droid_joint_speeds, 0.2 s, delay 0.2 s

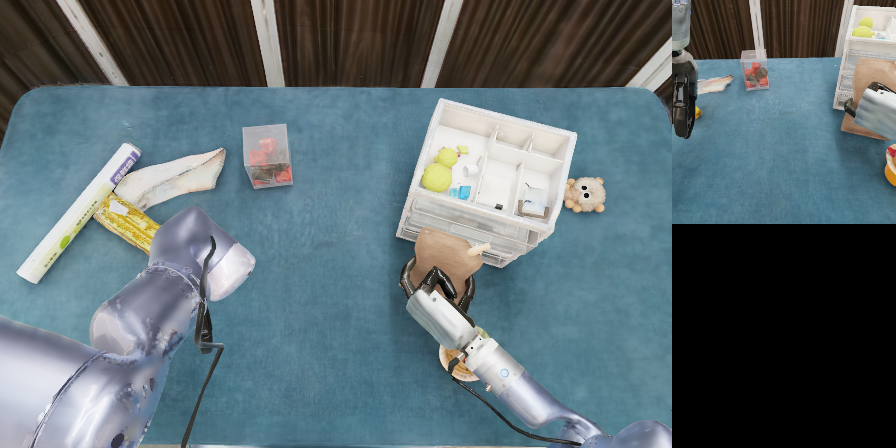R joints 43 -104 -19 -51 -84 81 -78, 452 -194 97, 76 -24 -60, 29 96 -2, 87, tips -29 83 132, -38 154 138, -37 82 86, -50 86 73, -62 84 60. L joints -121 -86 36 -69 22 -45 -55, 313 179 140, -69 -28 -66, 55 38 -74, 40, tips 4 94 119, 22 130 142, 25 85 86, 40 87 72, 54 84 62. Camera 232 -14 857, 36 0 -93, 4 -100 1

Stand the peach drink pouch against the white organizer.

[-0.05, -0.15, -0.02, 0.31, -0.01, -0.01, 0.16, 0.59, 0.000, 0.000, 0.000, 0.000, 0.000, 0.000, 0.000, 0.000, 0.000, 0.000, 0.000, 0.000, 0.000, 0.000, 0.000, 0.00, 0.00, 0.00, -0.01, 0.00, 0.01, -0.01, 0.55, 0.000, 0.000, 0.000, 0.000, 0.000, 0.000, 0.000, 0.000, 0.000, 0.000, 0.000, 0.000, 0.000, 0.000, 0.000]
